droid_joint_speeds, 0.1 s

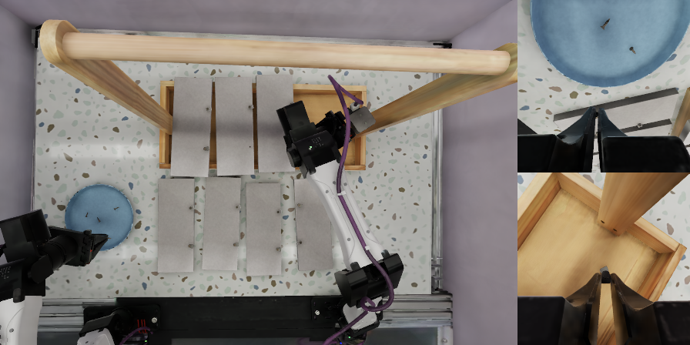R joints 19 130 114 -66 52 72, 470 -256 105, 34 -71 -62, -86 -50 11, 9. L joints 14 79 57 -62 2 -64, 234 322 101, 11 -1 -99, 97 -22 11, 5. Camera 378 -20 900, 1 -6 -100, -2 -100 5

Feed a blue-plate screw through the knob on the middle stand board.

[-0.01, -0.25, -0.07, 0.14, -0.75, -0.92, 0.95, -0.15, -0.12, 0.00, 0.35, 0.34, 0.53, 1.00]
